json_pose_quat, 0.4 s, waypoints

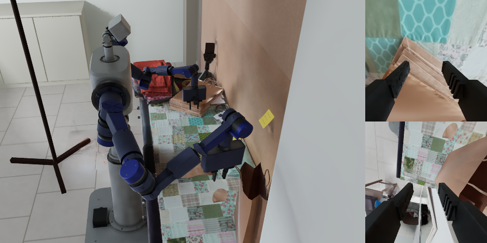R 394 -600 391, -5 6 -100, 97 23 -4, 34. L 470 402 67, 0 1 -100, -100 -4 0, 44. Camera 125 -1551 1311, 11 82 -56, 99 -14 0
{"right": {"position": [0.394, -0.600, 0.391], "rotation": [0.040, -0.619, -0.784, -0.009], "gripper": 0.034}, "left": {"position": [0.470, 0.402, 0.067], "rotation": [0.005, -0.721, 0.693, 0.002], "gripper": 0.044}}

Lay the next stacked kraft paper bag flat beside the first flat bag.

{"left": {"position": [0.469, 0.402, 0.067], "rotation": [0.004, -0.720, 0.693, 0.002], "gripper": 0.082}}
